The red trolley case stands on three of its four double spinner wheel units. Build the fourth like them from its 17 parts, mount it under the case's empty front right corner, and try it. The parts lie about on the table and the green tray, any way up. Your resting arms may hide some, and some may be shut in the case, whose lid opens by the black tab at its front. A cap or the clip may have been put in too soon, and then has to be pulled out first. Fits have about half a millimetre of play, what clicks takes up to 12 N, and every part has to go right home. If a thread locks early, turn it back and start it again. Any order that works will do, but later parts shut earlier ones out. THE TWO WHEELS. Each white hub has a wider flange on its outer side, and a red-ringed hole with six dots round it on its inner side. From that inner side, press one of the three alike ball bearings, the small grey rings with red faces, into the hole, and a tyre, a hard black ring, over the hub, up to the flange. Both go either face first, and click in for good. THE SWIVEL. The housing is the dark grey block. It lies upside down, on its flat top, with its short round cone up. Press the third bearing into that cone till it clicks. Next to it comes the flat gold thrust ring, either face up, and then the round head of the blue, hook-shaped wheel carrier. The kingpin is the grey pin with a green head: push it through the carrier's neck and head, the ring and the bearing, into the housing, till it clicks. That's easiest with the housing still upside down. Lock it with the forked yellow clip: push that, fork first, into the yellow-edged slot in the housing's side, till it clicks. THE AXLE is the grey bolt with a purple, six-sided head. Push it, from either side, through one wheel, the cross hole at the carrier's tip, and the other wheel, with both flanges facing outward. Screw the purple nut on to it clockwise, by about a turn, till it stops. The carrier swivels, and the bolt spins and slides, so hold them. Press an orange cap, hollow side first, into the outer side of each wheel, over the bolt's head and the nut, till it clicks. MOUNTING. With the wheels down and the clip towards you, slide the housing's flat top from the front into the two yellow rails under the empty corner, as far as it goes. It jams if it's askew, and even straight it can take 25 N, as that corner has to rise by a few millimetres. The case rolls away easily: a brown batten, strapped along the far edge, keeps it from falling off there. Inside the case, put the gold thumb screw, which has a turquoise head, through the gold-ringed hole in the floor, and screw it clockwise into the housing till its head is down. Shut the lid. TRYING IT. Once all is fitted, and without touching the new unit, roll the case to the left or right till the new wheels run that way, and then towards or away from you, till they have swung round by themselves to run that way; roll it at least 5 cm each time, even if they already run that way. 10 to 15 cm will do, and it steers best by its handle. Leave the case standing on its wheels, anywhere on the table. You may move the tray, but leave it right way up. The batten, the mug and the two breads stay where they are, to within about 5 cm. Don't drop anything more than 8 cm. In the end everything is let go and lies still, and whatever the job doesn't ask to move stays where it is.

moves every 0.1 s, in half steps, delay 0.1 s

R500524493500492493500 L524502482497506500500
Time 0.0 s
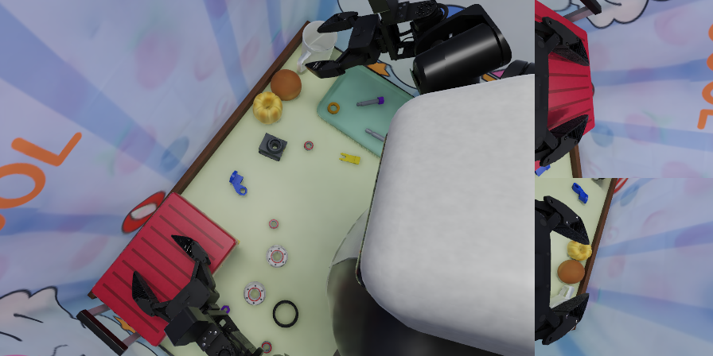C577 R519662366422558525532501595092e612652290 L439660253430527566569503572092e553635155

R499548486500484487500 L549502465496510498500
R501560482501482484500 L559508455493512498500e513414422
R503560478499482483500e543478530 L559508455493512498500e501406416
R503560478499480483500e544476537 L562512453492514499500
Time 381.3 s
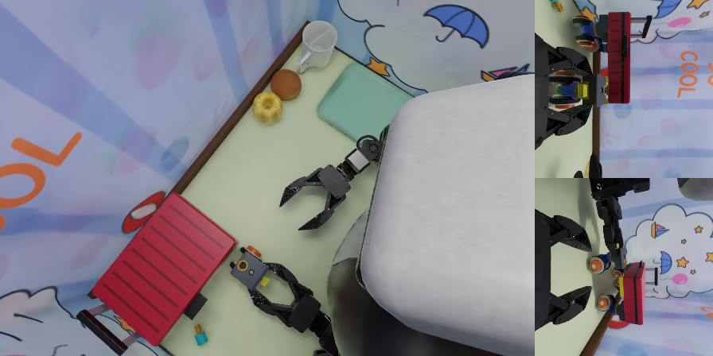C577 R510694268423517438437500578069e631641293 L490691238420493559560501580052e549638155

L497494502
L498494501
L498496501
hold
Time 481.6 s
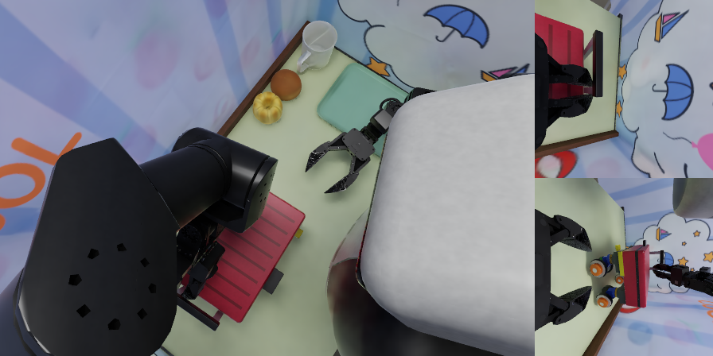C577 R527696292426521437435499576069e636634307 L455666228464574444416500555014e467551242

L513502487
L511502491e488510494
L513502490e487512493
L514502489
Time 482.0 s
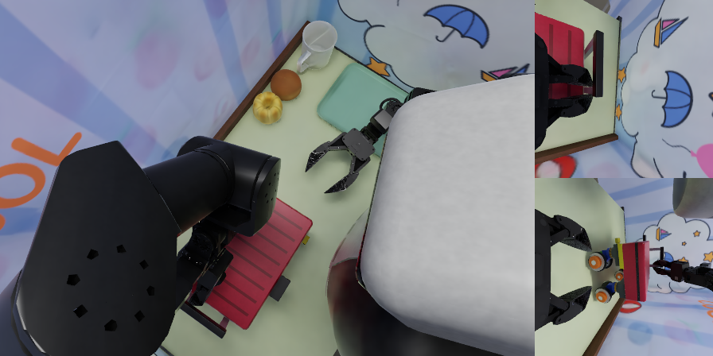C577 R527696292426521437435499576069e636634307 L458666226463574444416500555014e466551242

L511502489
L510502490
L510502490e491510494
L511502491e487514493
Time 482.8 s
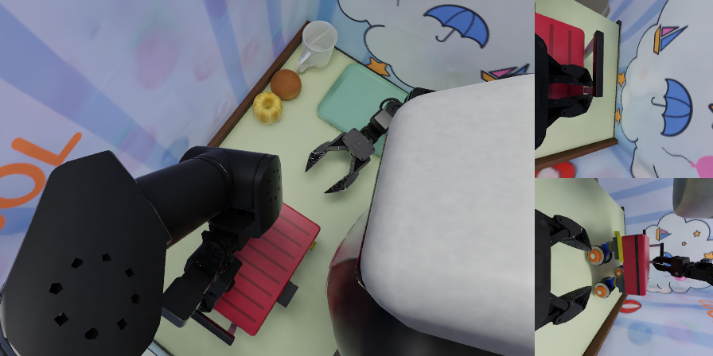C577 R527696292426521437435499576069e636634307 L461666224463574444416500555014e464553241

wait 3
L499502498500500500531
L499502498500500500531
L499498498498500501527
L496498498498500501511
L496498498
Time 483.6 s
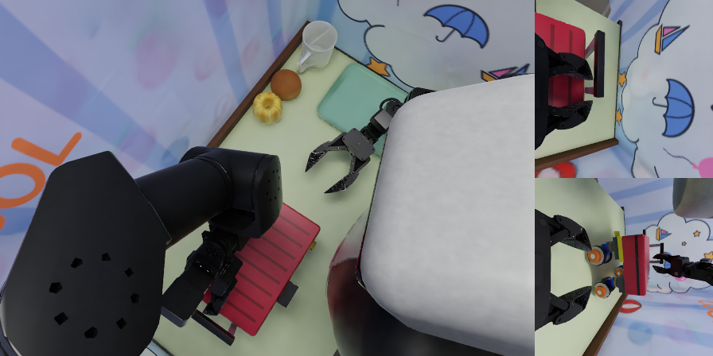C577 R527696292426521437435499576069e636634307 L462666224464574444416500555043e464553241

hold
hold
hold
L509482511
L517466525
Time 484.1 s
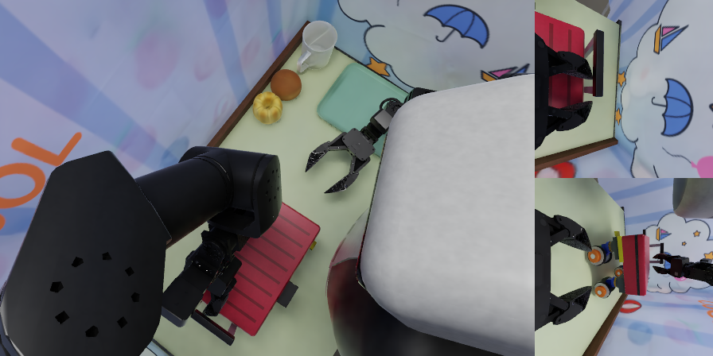C577 R527696292426521437435499576069e636634307 L462665224464574443416501554043e465552241

L508444547
L497430558
L475424569
L462424569
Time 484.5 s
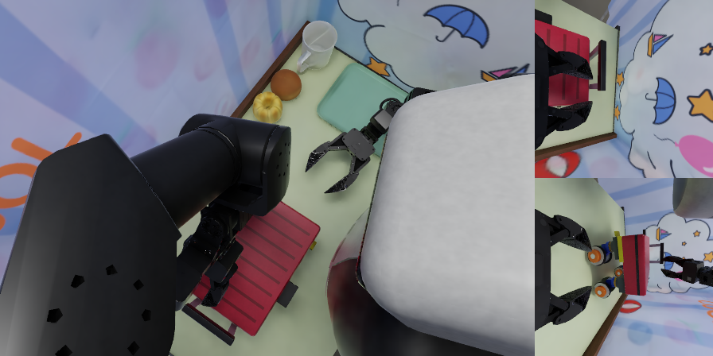C577 R527696292426521437435499576069e636634307 L462654231464573443416501555043e468548241

L476454544
L491478517
L500494503
hold
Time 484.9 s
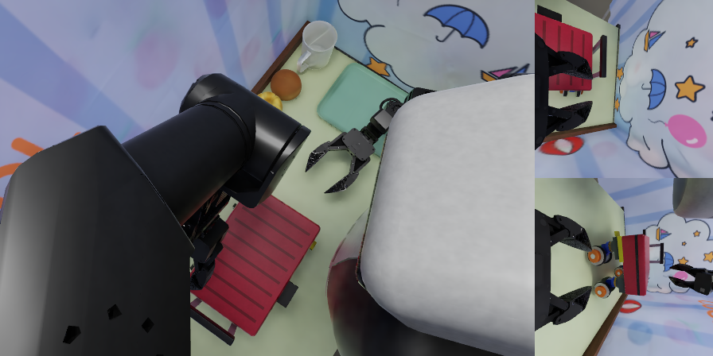C577 R527696292426521437435499576069e636634307 L458646238464574444416500554043e471542240

hold
hold
hold
hold
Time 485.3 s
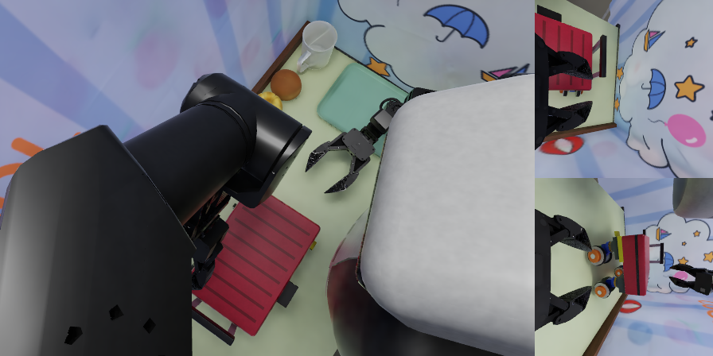C577 R527696292426521437435499576069e636634307 L458646239463574444416500555043e471542240

hold
hold
hold
hold
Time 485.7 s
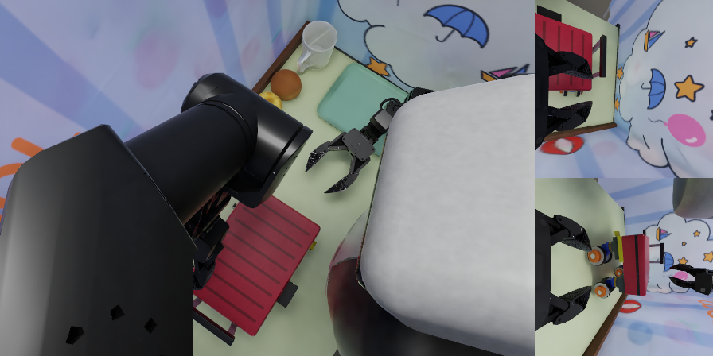C577 R527696292426521437435499576069e636634307 L458646239463574444416500555043e471542240

hold
hold
hold
hold
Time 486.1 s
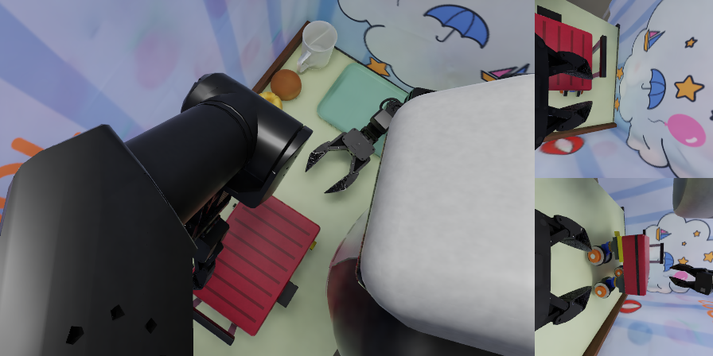C577 R527696292426521437435499576069e636634307 L458646239463574444416500555043e471542240

done
